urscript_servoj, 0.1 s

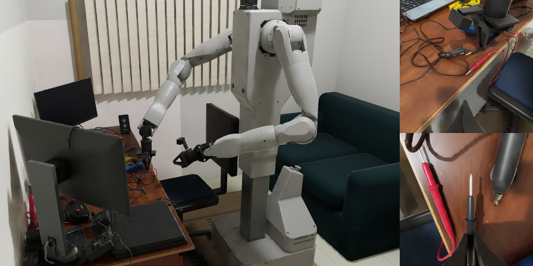R joints -59 -25 106 56 -37 -33 33, 611 -118 29, 4 13 -99, 96 -29 0, 7. L joints 0 34 -35 -92 20 10 17, 510 79 133, 58 -66 -47, -75 -66 0, 0. Torso joints -146. Base. Camera 958 1634 876, -33 -88 -34, -94 35 0
servoj([-1.0363, -0.4328, 1.8424, 0.9696, -0.6450, -0.5845, 0.5691]) # right
rq_move(235) # right
servoj([-0.0051, 0.5935, -0.6074, -1.6093, 0.3503, 0.1714, 0.2945]) # left
rq_move(255) # left
set_torso([-0.146])
set_base([0.000, 0.000, 0.0000])

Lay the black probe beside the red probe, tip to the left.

servoj([-1.0258, -0.4154, 1.8246, 0.9597, -0.5437, -0.5502, 0.6394]) # right
rq_move(250) # right
set_base([0.000, 0.000, -0.0001])
